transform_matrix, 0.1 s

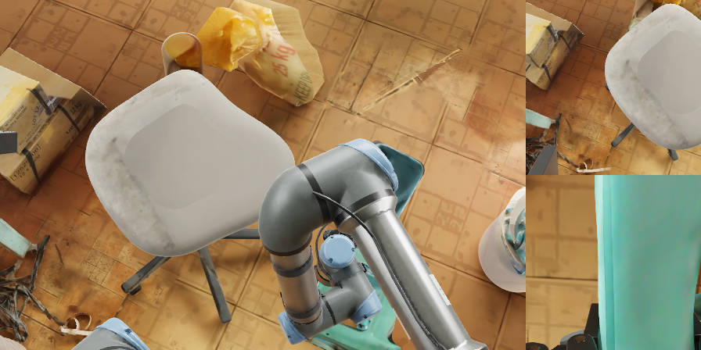R 392 -220 346, -1 -1 -100, -28 -96 1, 44. L 377 343 1229, 46 0 -89, -2 -100 -1, 88. Camera 11 -70 2052, 37 2 -93, 4 -100 0
right matrix: 0.960 -0.279 -0.009 0.392 -0.279 -0.960 -0.008 -0.220 -0.006 0.010 -1.000 0.346; gripper: 0.044
left matrix: 0.885 -0.018 0.465 0.377 -0.018 -1.000 -0.003 0.343 0.465 -0.005 -0.886 1.229; gripper: 0.088

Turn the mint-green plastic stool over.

right matrix: 0.960 -0.279 -0.017 0.391 -0.279 -0.959 -0.049 -0.226 -0.003 0.052 -0.999 0.342; gripper: 0.004
